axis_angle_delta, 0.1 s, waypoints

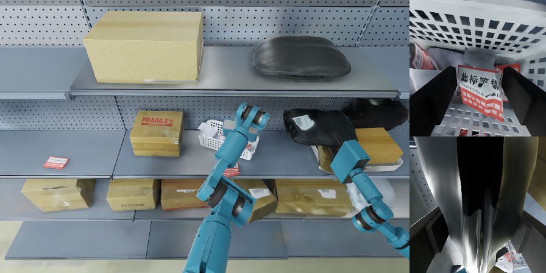R 716 -54 189, 96 27 -1, -1 0 -100, 49. L 790 291 65, 41 -5 -91, -12 -99 0, 49. Base. Camera 17 353 873, 69 9 -72, 12 -99 0

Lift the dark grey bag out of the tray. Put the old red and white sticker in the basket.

right position: 0.0 0.0 -0.1; rotation: 0.60 0.53 0.60 0.5; gripper: 0.7
left position: 0.1 0.0 0.1; rotation: -0.16 0.50 0.85 0.4; gripper: 4.5
base: 0.0 0.0 0.0
